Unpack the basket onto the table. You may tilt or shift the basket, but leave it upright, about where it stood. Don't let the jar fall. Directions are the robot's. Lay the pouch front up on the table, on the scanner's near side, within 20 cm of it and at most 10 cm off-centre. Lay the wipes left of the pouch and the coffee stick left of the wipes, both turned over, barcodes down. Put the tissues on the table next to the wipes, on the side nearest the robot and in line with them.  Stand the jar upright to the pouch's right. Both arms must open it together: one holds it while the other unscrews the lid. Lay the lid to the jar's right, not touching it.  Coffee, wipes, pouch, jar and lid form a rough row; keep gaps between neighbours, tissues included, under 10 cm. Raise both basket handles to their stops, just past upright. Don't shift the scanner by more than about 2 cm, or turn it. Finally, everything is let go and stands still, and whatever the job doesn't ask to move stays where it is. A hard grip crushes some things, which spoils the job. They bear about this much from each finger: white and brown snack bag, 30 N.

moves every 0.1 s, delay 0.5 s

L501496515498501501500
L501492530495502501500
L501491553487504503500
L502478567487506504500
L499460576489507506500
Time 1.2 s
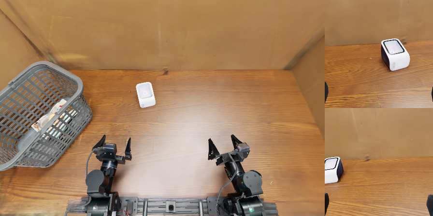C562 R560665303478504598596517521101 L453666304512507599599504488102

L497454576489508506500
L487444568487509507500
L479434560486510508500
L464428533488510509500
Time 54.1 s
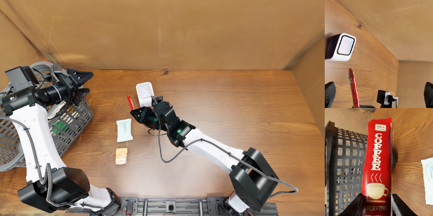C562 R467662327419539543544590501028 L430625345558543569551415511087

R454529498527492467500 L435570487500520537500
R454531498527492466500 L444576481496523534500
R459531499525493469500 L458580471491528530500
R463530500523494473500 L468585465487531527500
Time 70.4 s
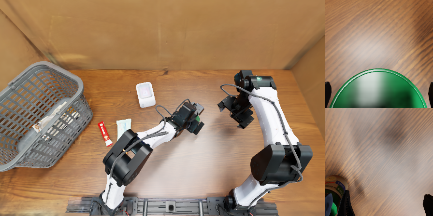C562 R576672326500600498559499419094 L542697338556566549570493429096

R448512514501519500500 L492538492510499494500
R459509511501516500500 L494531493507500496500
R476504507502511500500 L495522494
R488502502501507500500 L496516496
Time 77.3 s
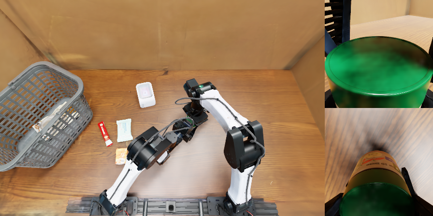C562 R539694335501600498551498414066 L540701336569508572572500430067

R501499499500466500490
R500499499500472500490
R501499499500481500490
R501499499500488500490
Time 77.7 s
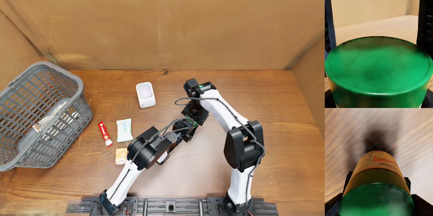C562 R539694335501600498577498437066 L540701336569508572572500431067

R501499499500492500514
R501499499500495500513
R501499499500496500509
R501499499500496500500
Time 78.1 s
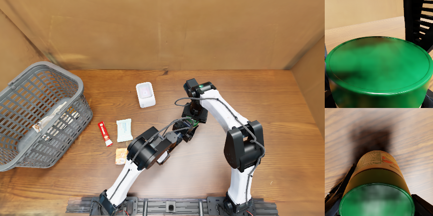C562 R539694335501600498594499465066 L540701336569508572572500431067

hold
hold
R500499500500509500500
R500498500500519500500
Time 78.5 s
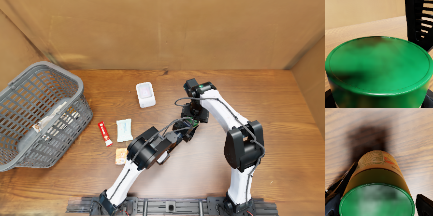C562 R539694335501600498596499472078 L540701336569508572572500431067

R500498500500535500500
R500498500500547500500
R500498500500552500500
R500498500500552500500
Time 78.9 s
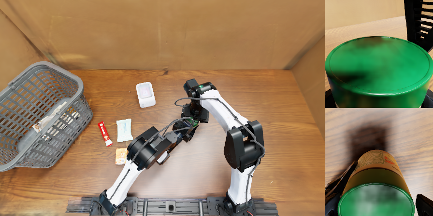C562 R539694335501600498597499475078 L540701336569508572572500431067

R500498500500545500500
R500498500500538500500
R500498500500526500500
R500498500500517500500
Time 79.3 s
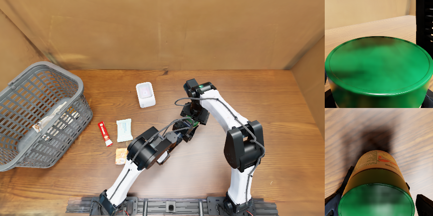C562 R539694335501600498586498449078 L540701336569508572572500431067

R500498501501510500493
R500498501501507500493
R500498500500505500486
R500498500500504500486
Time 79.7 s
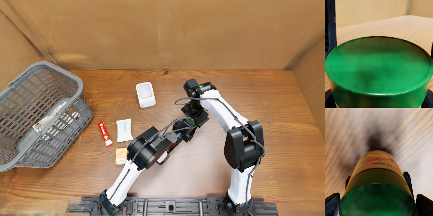C562 R539694335500600498562498421078 L540701336569508572572500431067

R500498501500503500486
R500498501501502500493
R499498501501501500493
R500499500500494500493
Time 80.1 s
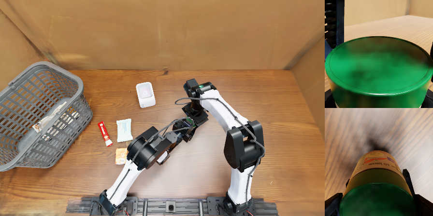C562 R539694335500600498552498415070 L540701336569508572572500430067

R500498501500487500490
R500499501501475500490
R499499502501466501490
R500498501500460500490
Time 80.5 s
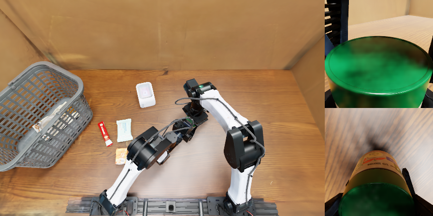C562 R539694334500600498549498413068 L540701336569508572572500430067

R500497500500457500490
R499495501501455501490
R499494502501454501490
R499489501501462501490
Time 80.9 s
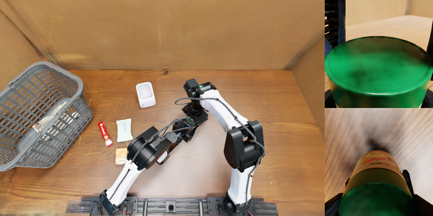C562 R539694334500600498558498419068 L540701336569508572572500430067

R498485501501470501490
R498484502501480501490
R499485502501487501490
R499489502501492501490
